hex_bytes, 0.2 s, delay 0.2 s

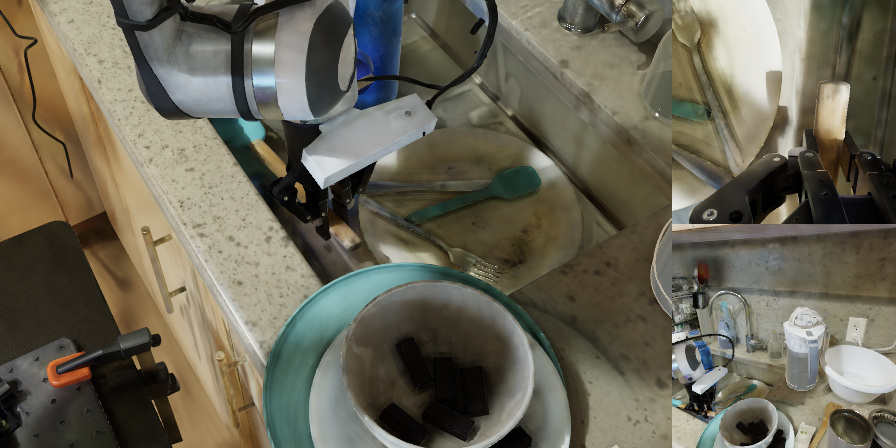R -4 804 570, 10 97 -21, -82 -4 -57, 21. Camera 884, 0 82 58, 100 0 0

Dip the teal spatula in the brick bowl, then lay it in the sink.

7D37FB8798067AB7FDFFE
